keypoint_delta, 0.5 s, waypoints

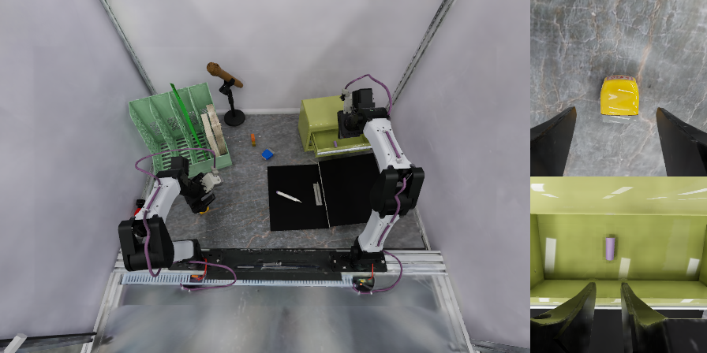R 286 766 620, -8 81 58, 99 1 12, 24. L -286 886 391, 33 93 19, 48 1 -87, 73. Camera 948, -3 87 49, 100 3 0

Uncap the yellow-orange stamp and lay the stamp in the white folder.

R500500500495500499504500500 L499534499503499499497498506
